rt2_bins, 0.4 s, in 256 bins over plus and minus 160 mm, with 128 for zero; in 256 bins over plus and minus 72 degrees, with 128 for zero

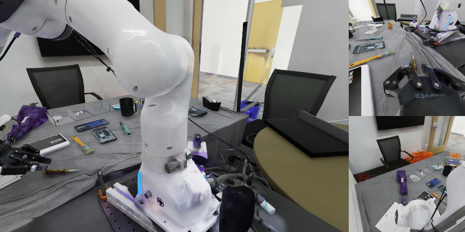R 346 252 47, -36 -81 -46, -91 41 0, 36. Camera -315 224 433, 72 -58 -38, -63 -78 0

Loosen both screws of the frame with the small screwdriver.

0 126 122 113 128 128 127 151
